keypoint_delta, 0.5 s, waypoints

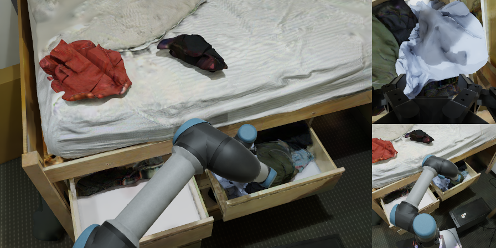R 245 1458 925, 1 97 26, -100 0 3, 84. Camera 1106, 0 80 60, 100 0 0

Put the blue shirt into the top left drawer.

R506618527504500504494501497
